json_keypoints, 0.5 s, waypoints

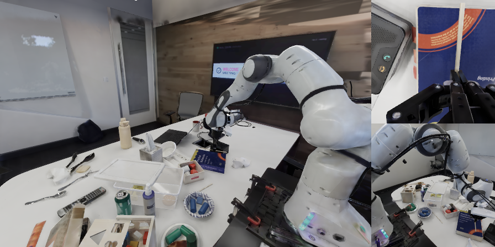R 555 -331 99, 1 1 -100, -43 90 0, 4. Camera 78 553 654, 62 -71 -34, -75 -67 3
{"arm": {"points": [554.2, -331.5, 218.6, 560.2, -341.5, 98.5, 550.0, -320.0, 98.6]}}

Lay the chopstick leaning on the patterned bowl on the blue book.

{"arm": {"points": [569.9, -346.3, 194.1, 573.0, -354.7, 74.0, 564.8, -336.1, 74.2]}}
